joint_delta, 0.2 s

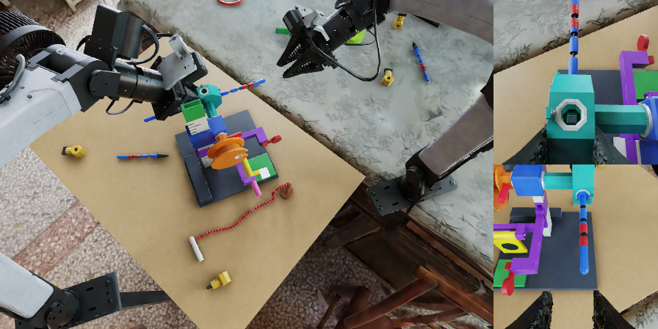R joints 14 93 72 -52 -56 -70, 289 -181 197, -4 85 -53, 100 5 0, 29. L joints -44 107 91 -38 27 34, 290 10 185, 5 -69 -72, -100 -5 -1, 26. Camera -83 15 709, 36 -10 -93, -32 -95 -2

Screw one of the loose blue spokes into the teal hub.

R494499483543484506501 L499502500511500499496
